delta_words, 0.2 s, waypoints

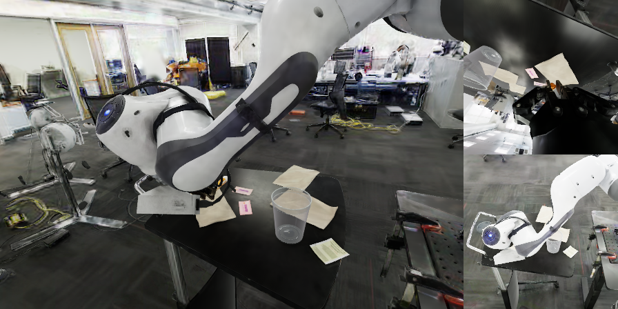R -83 357 532, 31 80 51, -94 16 31, 17. Camera 443, -2 42 91, 100 5 0

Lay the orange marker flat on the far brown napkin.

R left 34 down 43 away 12 tipaway 8 cw 10 tipleft 6 close 17
